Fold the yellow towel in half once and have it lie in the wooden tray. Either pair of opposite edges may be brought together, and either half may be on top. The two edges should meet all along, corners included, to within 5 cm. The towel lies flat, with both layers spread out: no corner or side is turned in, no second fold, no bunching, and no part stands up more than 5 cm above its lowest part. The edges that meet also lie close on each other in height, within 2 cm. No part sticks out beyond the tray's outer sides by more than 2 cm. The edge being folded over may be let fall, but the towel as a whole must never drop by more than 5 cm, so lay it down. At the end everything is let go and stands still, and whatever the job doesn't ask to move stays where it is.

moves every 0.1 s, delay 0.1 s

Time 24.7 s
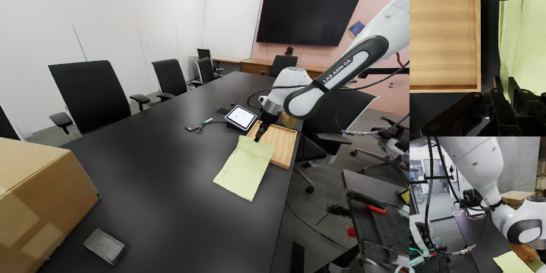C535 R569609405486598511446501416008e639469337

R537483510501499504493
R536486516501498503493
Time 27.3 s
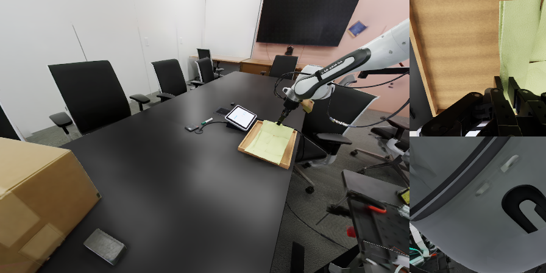C535 R619615457485598513444502417008e662490355

R509525537499498503493
R508529537500498504493
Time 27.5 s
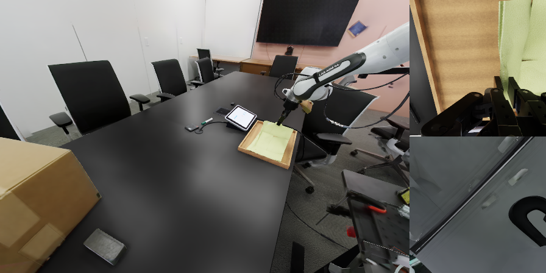C535 R622618461485598512445502417008e662495357

R507530536500498504493
R507530535500498503493
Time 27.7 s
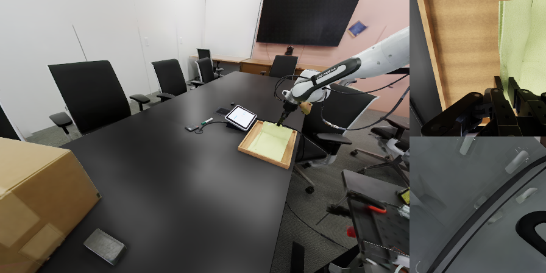C535 R624622465485598512444502417008e663501359

R505526531500498503493
R503524527500498503493
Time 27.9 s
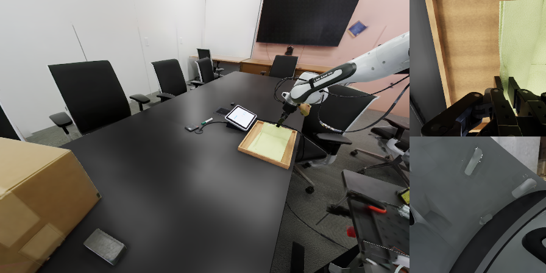C535 R626626468485598512444501417008e663506360

R501521523500498503493
R500518520500498503493
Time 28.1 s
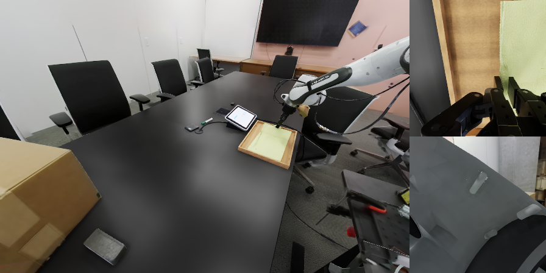C535 R627629471485598512444501417008e662511361

R500515518500498503493
R500513516500498503493
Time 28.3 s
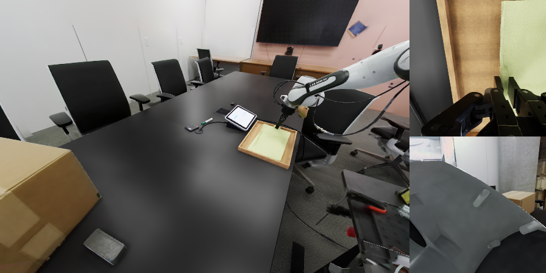C535 R628632472485598512445501417008e661515361

R501512515500498503493
R501511513500498503493
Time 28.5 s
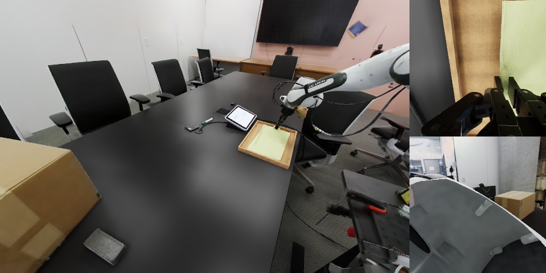C535 R628633474485598512445501417008e661518362

R501511512500498503493
R501511511500498503493
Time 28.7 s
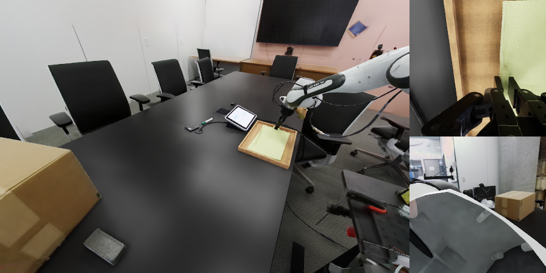C535 R628634475484598512445502417008e661520362

R500508510500498503493
R500506508500498503493
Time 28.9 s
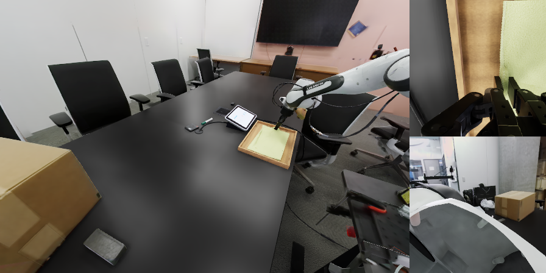C535 R629635476484598512445502417008e660522362

R499504507500498503493
R499503506499499503493
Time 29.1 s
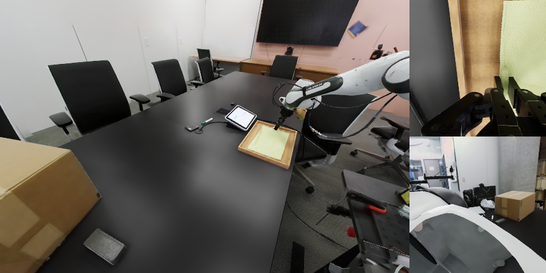C535 R629636476484598512445502416008e660524362

R499503505499499503493
R499503504500499503493
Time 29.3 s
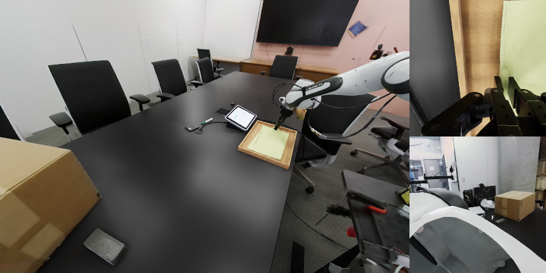C535 R629636476484598512445501416008e660524362

R500502506
R501499506
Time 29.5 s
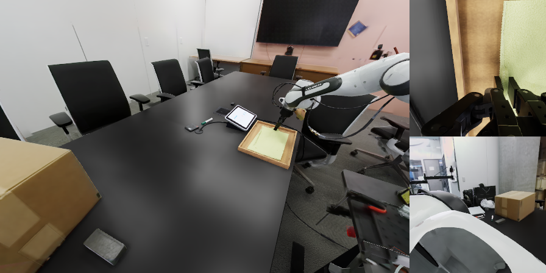C535 R628637476483598511446500416008e659526362

R502498506
R501498504
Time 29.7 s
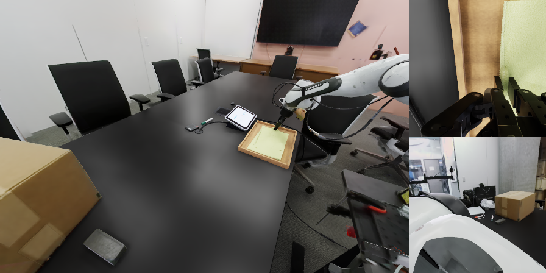C535 R628637477482598511446500416008e659527362

R501499502
hold
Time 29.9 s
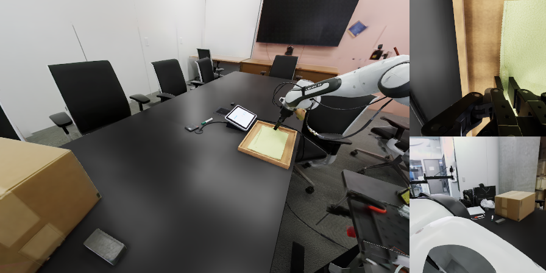C535 R628637478482598512446500416008e659527362

hold
hold
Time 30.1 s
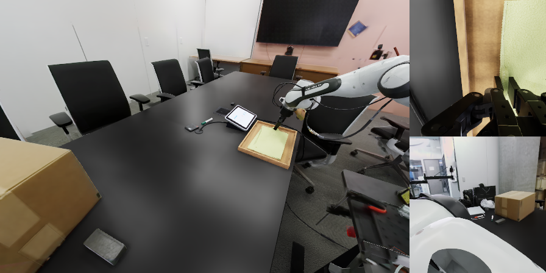C535 R629637478482598512446500416008e659528362

hold
R500499499500500500538
R500499499500500500538
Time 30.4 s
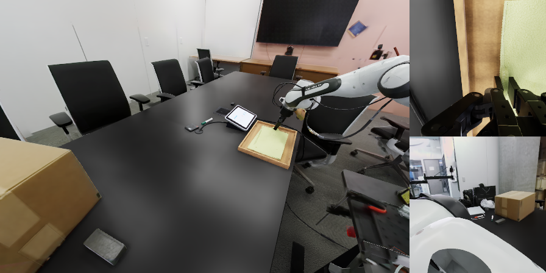C535 R629637478482598512446500416009e659528362

R500499499500500500536
R500499499500500500528
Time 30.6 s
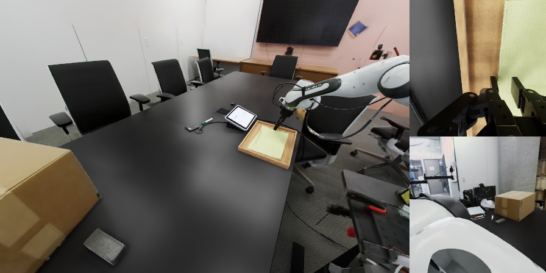C535 R629637478482598512446500416021e659528362

R500499499500500500520
R500499499500500500512
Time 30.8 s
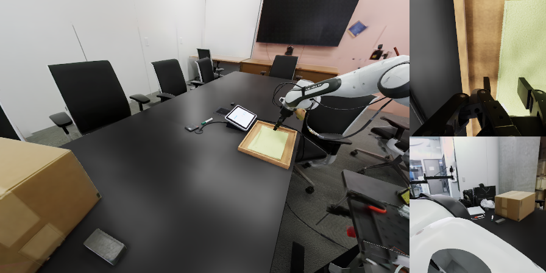C535 R629637478482598512446500416037e659528362

hold
hold
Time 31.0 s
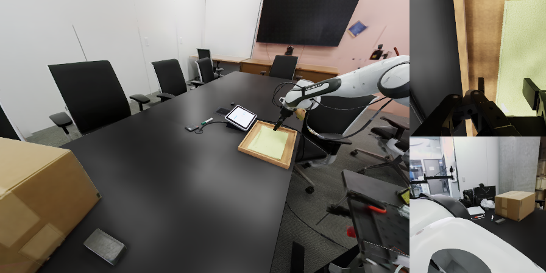C535 R629637478482598512446500416045e659528362

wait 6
R499482498
R498465497
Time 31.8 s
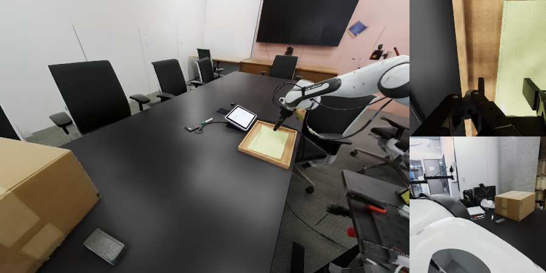C535 R628637477482598512446500416045e659527362

R496449492499500499500
R495438487498500498500
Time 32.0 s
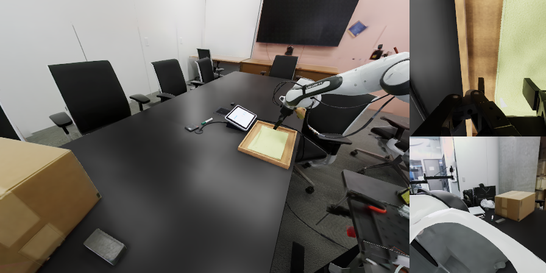C535 R628633478482597513447501415045e660523362

R493432480496501496500
R492429473494502495500
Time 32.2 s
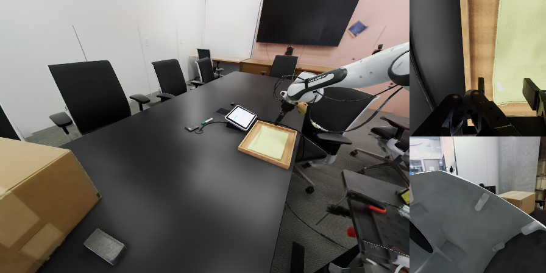C535 R627624478482597514447502415045e660516361

R491429468492502493500
R491428466492502492500
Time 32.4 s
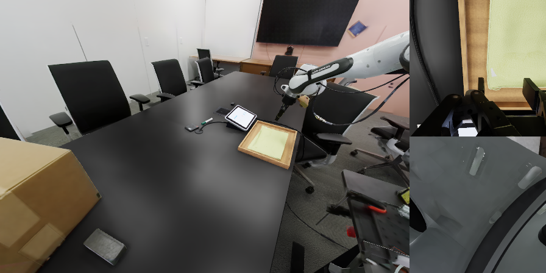C535 R625614476483598512447502415045e660507360

R492435468493502492500
R494443472494502493500
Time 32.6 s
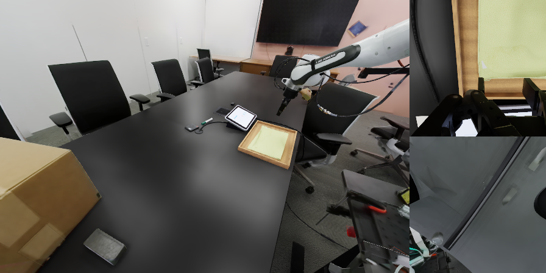C535 R623603473486599509448501415045e659498358

R498457477495502494500
R500469483497502496500
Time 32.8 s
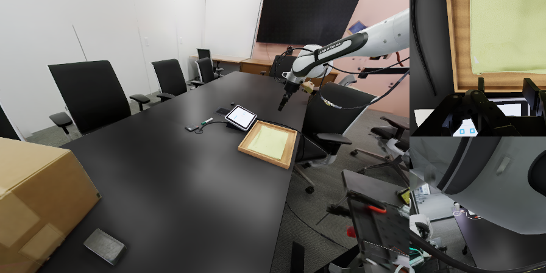C535 R621594469488599507448500415045e658491355

R502483488498502497500
R502492492498503498500
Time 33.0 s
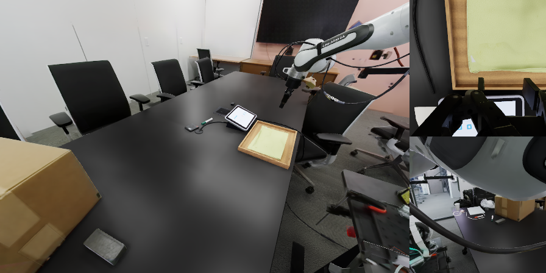C535 R621589467490599507448501415045e658488353

R502498494498503498500
R502499497498503498500
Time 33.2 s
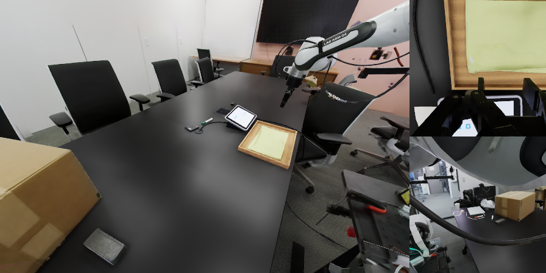C535 R621588466490599507448501415045e658486353

R501498498498502499500
R501497499
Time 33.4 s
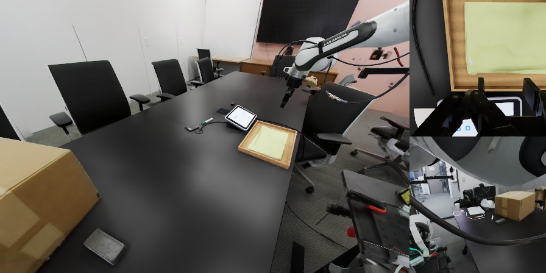C535 R621589466491599506447500415045e658486353

R500497500
R499497501
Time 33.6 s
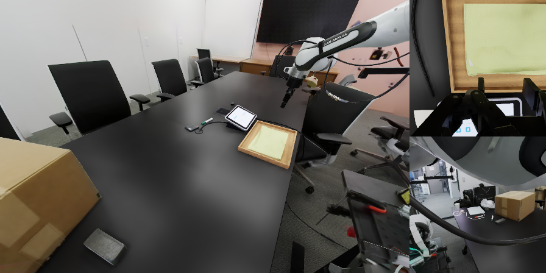C535 R622589465491599506447500415045e658486353

R498498502
R498499503
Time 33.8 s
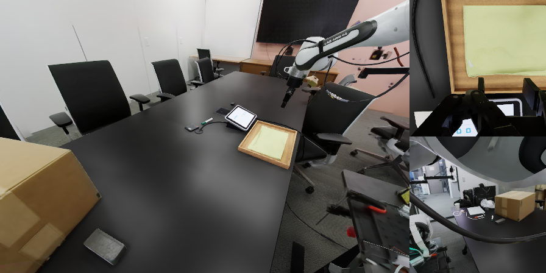C535 R622588465492600505446500416045e658485352

R498500503
R499501503
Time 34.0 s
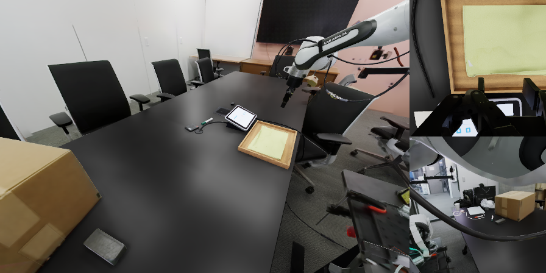C535 R621588465492600505446500416045e657485352

R500501503
R500502502
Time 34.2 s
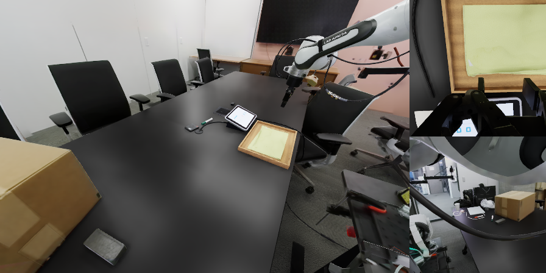C535 R621587465492600505446500416045e657485352

R499503502
R499503502
R499503502
R499502502
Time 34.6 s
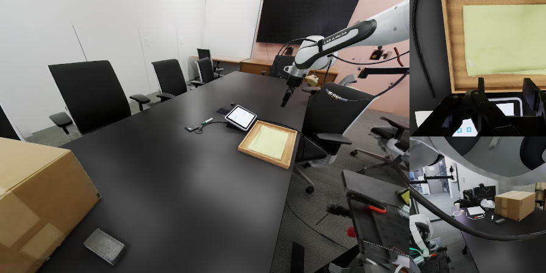C535 R622587465492600505446500416045e657486352

R499501501
hold
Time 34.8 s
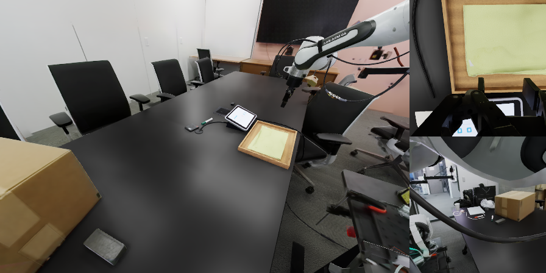C535 R622588466492600505446500416045e657486353

hold
hold
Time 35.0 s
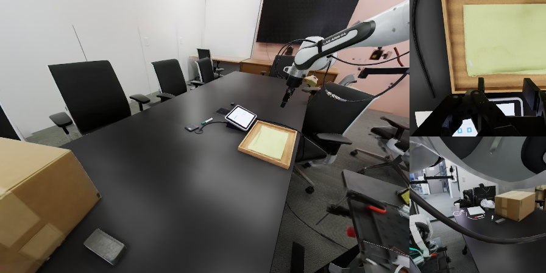C535 R622588466492600505446500416045e657486353

hold
hold
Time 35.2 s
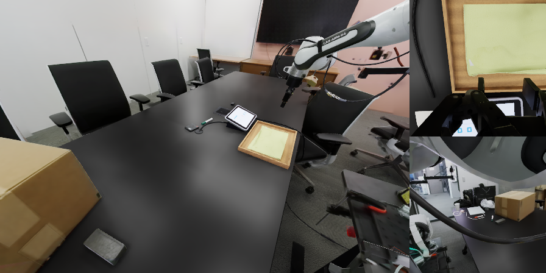C535 R621588466492600505446500416045e657486353

hold
hold
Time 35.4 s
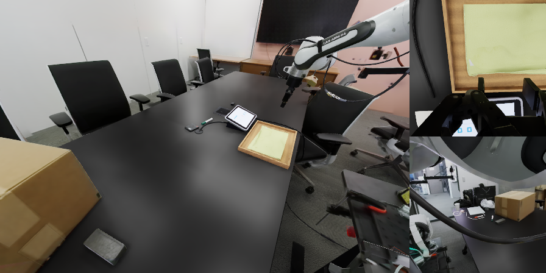C535 R621588466492600505446500416045e657486353

hold
hold
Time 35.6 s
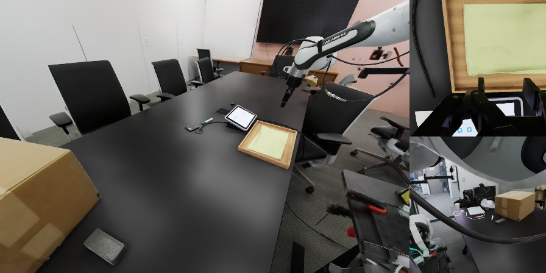C535 R621588466492600505446500416045e657486353

hold
hold
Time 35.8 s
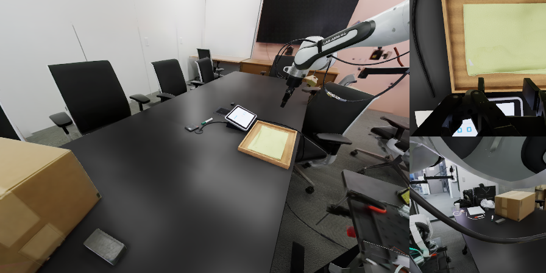C535 R621588466492600505446500416045e657486353

hold
hold
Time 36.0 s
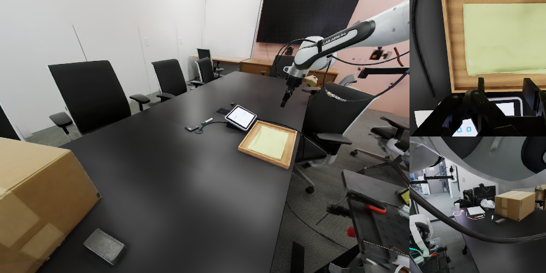C535 R621588466492600505446500416045e657486353

done
